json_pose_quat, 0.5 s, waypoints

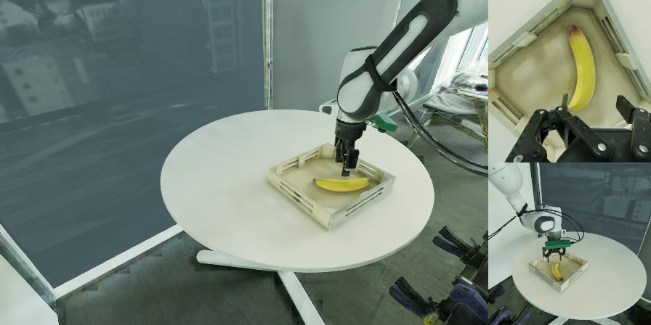R 578 -64 95, -2 0 -100, -77 64 2, 75. Camera 231 554 563, 68 -48 -56, -60 -80 -4
{"arm": {"position": [0.578, -0.064, 0.095], "rotation": [0.011, 0.425, -0.905, -0.005], "gripper": 0.075}}

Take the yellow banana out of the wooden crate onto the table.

{"arm": {"position": [0.567, -0.075, 0.021], "rotation": [0.004, 0.426, -0.905, 0.000]}}
